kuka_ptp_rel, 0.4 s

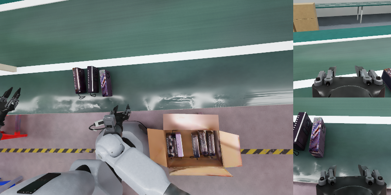R joints 18 10 -74 137 120 -19 52, 376 -230 126, 50 7 -86, 9 -100 -3, 57. L joints 104 -17 -56 -133 -81 20 -30, 485 307 243, 88 -12 -47, -13 -99 0, 48. Camera 403 -503 954, 1 17 -99, -4 -98 -17

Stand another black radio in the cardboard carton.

R: PTP_REL {A1 -7.07, A2 21.82, A3 8.22, A4 -10.42, A5 -1.02, A6 7.23, A7 10.36}
R: GRIP(58.3)
L: GRIP(48.8)
